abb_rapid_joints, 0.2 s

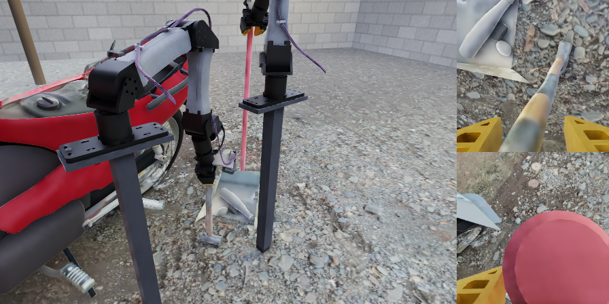R joints -37 94 69 -26 -13 -12, 369 -466 757, 63 -20 -75, -34 -94 -4, 39. L joints -65 165 66 25 1 72, 154 -99 311, 10 -26 -96, -68 69 -25, 41. Camera -531 367 853, 69 -55 -47, -62 -78 0
T_ROB_R: MoveAbsJ [-37.4,94.1,69.4,-25.6,-13.2,-11.8], vmax, fine, tool0;
T_ROB_R: g_MoveTo 39.0;
T_ROB_L: MoveAbsJ [-64.7,164.7,66.2,24.5,1.4,71.5], vmax, fine, tool0;
T_ROB_L: g_MoveTo 40.8;

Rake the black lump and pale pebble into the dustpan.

T_ROB_R: MoveAbsJ [-37.6,93.8,70.8,-21.9,-13.4,-11.2], vmax, fine, tool0;
T_ROB_R: g_MoveTo 39.8;
T_ROB_L: MoveAbsJ [-64.6,167.6,65.6,23.4,1.2,71.6], vmax, fine, tool0;
T_ROB_L: g_MoveTo 41.9;
